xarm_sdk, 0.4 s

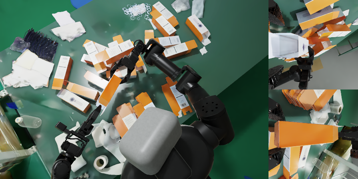R 473 -79 157, -15 84 -52, 85 38 36, 60. L 384 87 204, 48 -83 -27, -20 -41 89, 92. Camera 133 29 1091, 23 -17 -96, -59 -81 0
right.set_servo_cartesian([472.8, -79.4, 156.9, 145.1, -51.0, 142.3])
right.set_gripper_position(555)
left.set_servo_cartesian([384.0, 87.1, 204.2, 106.9, -21.3, 23.9])
left.set_gripper_position(850)

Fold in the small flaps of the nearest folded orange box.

right.set_servo_cartesian([472.7, -79.2, 156.8, 145.2, -51.0, 142.2])
right.set_gripper_position(419)
left.set_servo_cartesian([387.8, 77.7, 202.6, 106.7, -21.3, 23.8])
left.set_gripper_position(810)
